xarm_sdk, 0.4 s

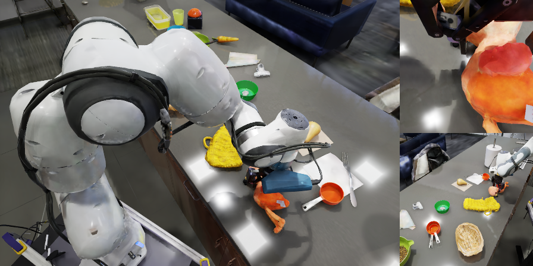R 374 -345 39, 0 -1 -100, 55 -84 1, 78. Camera -54 -322 781, 55 30 -78, 48 -87 0
arm.set_servo_cartesian([373.6, -345.3, 38.7, 179.7, 0.1, 33.1])
arm.set_gripper_position(756)

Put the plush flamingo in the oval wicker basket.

arm.set_servo_cartesian([372.9, -345.1, 39.1, 179.7, 0.1, 33.1])
arm.set_gripper_position(716)
